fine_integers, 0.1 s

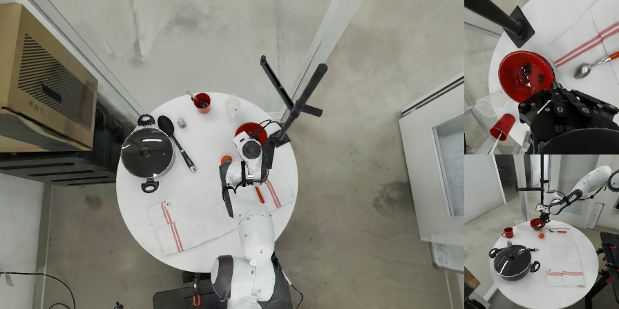R 739 -248 87, 17 -6 -98, -93 32 -18, 2. Camera 470 -126 1424, 20 -3 -98, -16 -99 0
73934,-24825,8692,-17662,24616,-2193,231

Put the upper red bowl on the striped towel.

73465,-24636,10884,-17670,24643,-2144,27
